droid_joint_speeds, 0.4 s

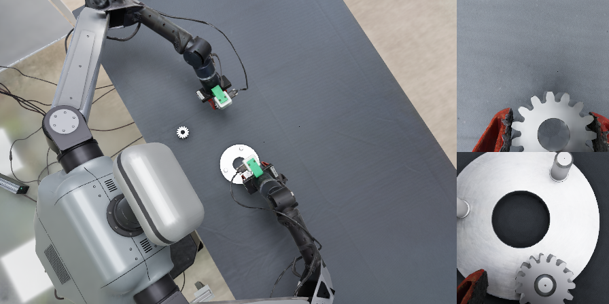R joints 17 144 -61 -22 -57 -8, 354 -55 65, -1 50 -86, 100 4 1, 70. L joints -19 126 -66 4 53 33, 378 204 63, 0 -49 -87, -100 -3 1, 42. Camera 246 -61 1231, 6 9 -99, 86 -52 0

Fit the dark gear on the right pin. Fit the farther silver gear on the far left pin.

[0.00, 0.00, 0.00, 0.00, 0.00, 0.00, 0.17, 0.00, 0.00, 0.00, 0.00, 0.00, 0.00, 1.00]
